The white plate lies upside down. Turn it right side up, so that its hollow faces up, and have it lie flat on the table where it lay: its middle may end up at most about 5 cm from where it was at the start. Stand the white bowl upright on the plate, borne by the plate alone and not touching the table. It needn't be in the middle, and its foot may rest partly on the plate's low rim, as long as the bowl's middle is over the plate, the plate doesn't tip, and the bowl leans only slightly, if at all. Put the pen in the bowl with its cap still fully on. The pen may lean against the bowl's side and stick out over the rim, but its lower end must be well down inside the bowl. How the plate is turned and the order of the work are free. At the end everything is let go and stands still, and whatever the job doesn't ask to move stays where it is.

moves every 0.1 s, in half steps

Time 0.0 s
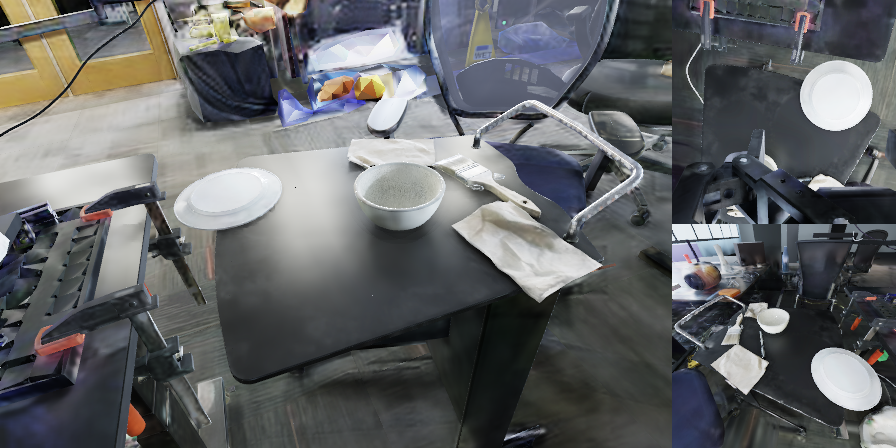C538 R438480380498599483458515590088e350410312

R516522514494494493500
R529544529489490486500
R543564540485486480500
R537558535485488484500
R541560534484488482491
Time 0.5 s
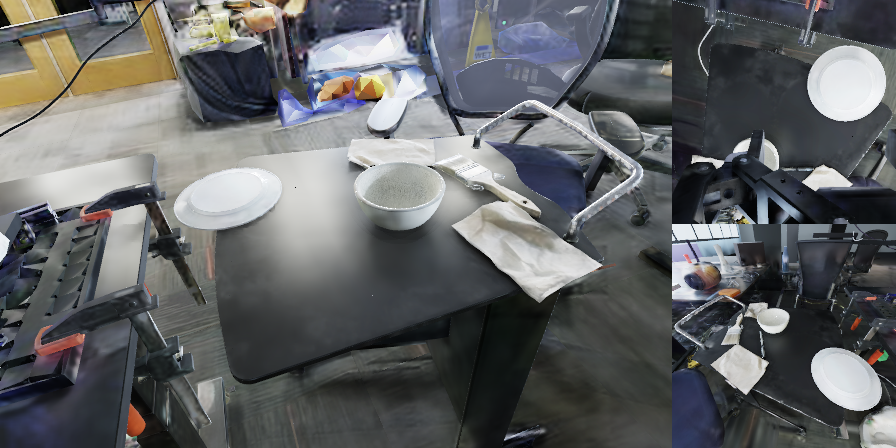C538 R443488385507597478453523585087e354407316

R549562533483486479491
R556568537482484476493
R543552526486488483500
R542556528487488481500
R548558531486486478500
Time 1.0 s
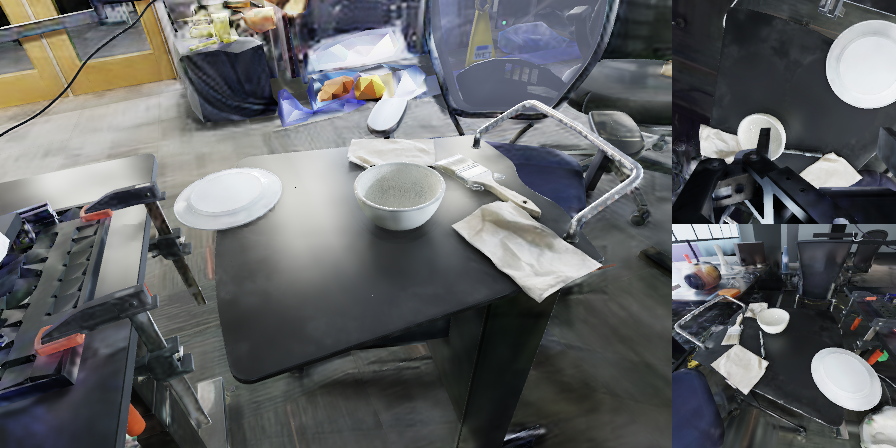C538 R449498390519594471449535579079e360404323

R553566533486482474500
R551576537486480474491
R551580539486478474491
R548580540487478474493
R544582542489478475500
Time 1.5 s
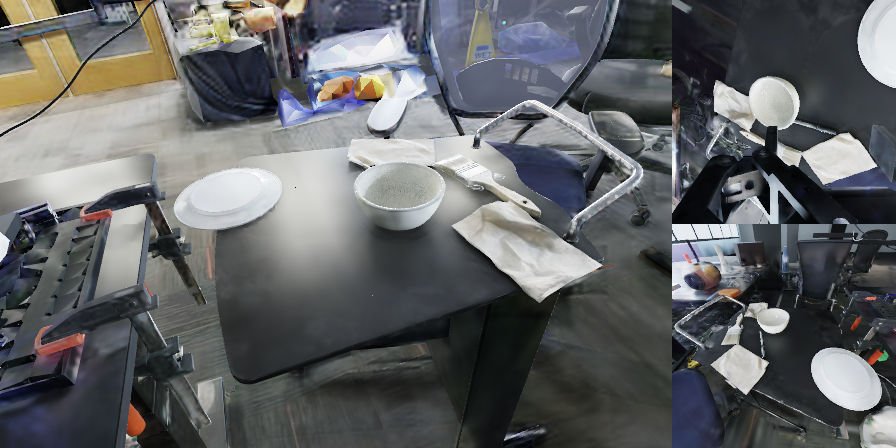C538 R459512397542585466446553566070e369402333

R543584546492478474500
R539584549494478475500
R534586551497476479491
R528588555498476479491
R527588561500476480493
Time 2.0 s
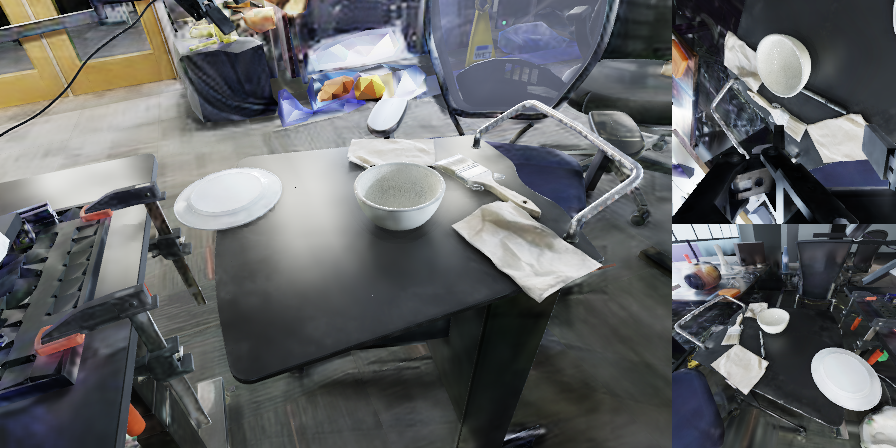C538 R466527404562573470447567552061e386401343

R518564552503484488500
R516564556503486488495
R519566559502486486495
R518574566502482481495
R510568555501488487500
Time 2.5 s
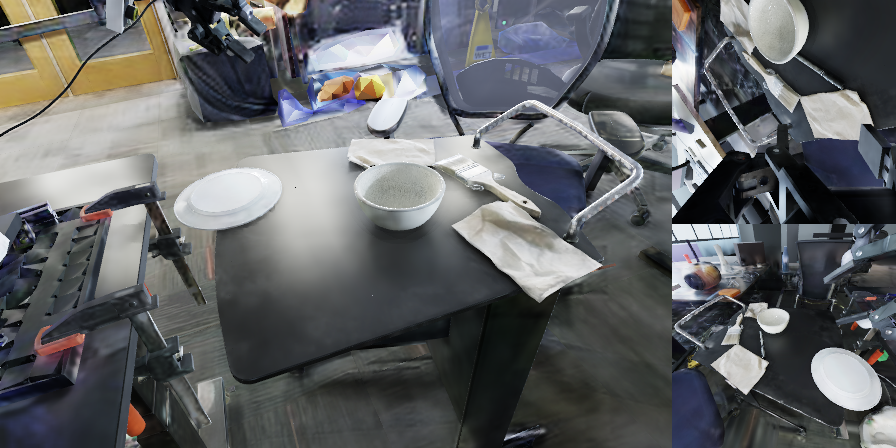C538 R469539411573565479448573545056e411405348

R505576555501488487500
R506576558500486485500
R508582565500482480500
R504568554501486483500
R499572555501488483491
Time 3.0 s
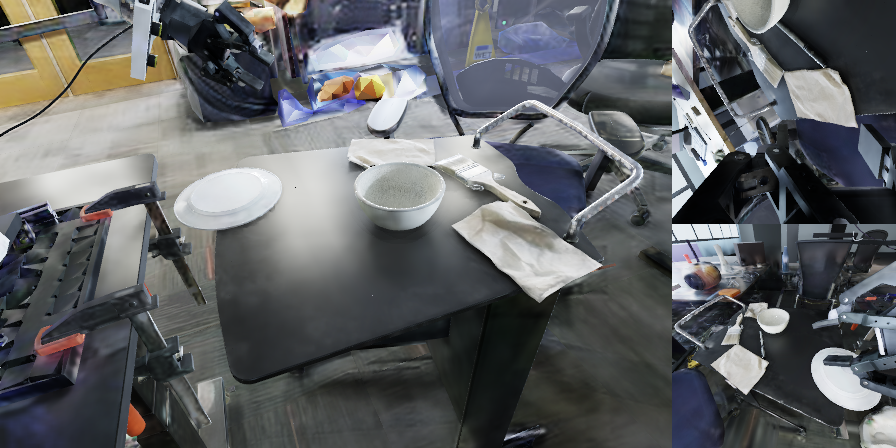C538 R469552420581558488450578539055e430417358

R498572556500488480491
R498578563499486478493
R497566554499488482500
R491570553499490482494
R488570554498492481494
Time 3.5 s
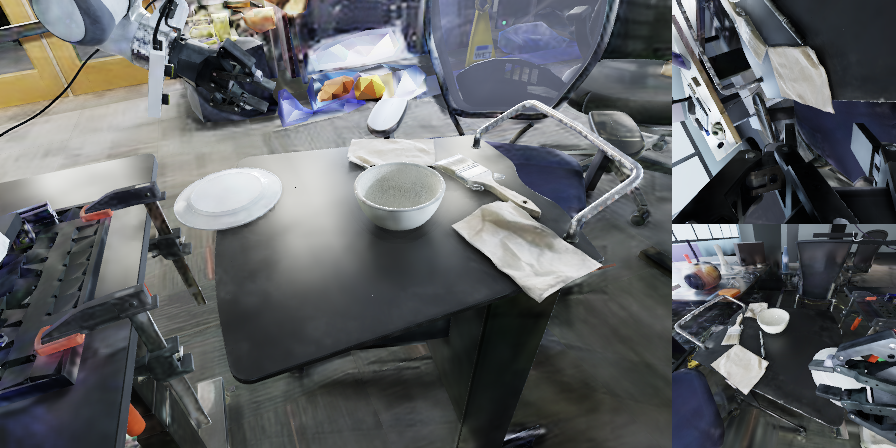C538 R467563427586550495454582534046e436430369

R487574558497490479500
R488562550498494481500
R480564548498496481500
R474566547496498480500
R466570550495498478500
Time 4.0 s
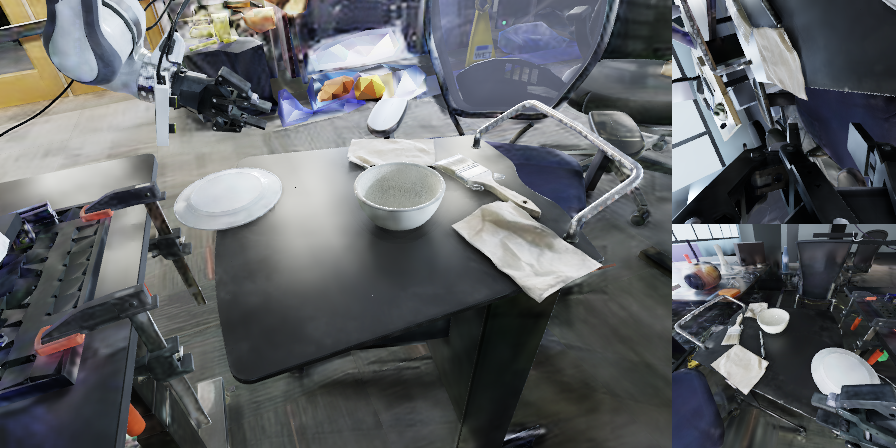C538 R462576435591540498462588529041e435446384

R472558542496500480500
R461560533492506479500
R453558525488512477500
R443560518487516476500
R453548511487514481500
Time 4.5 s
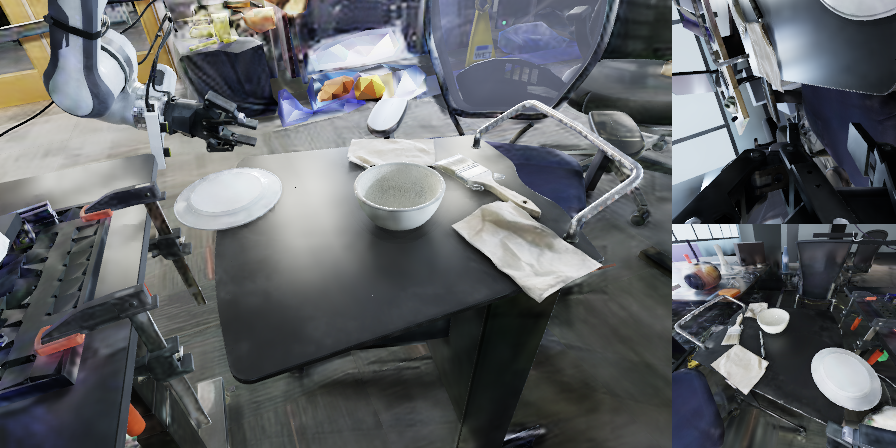C538 R452586440595530495472593524041e428463395

R446542497482520481500
R443534480479526479500
R445528475479528479500
R440522464474530479500
R438516452474530479500
